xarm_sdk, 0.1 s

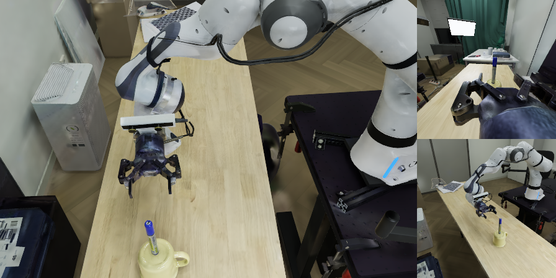R 623 106 185, -1 100 -8, 100 1 -1, 89. Camera 539 615 877, -7 -70 -71, -99 11 0
arm.set_servo_cartesian([622.6, 106.1, 184.8, -176.0, -85.2, 86.3])
arm.set_gripper_position(850)

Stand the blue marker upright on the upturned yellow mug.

finish()
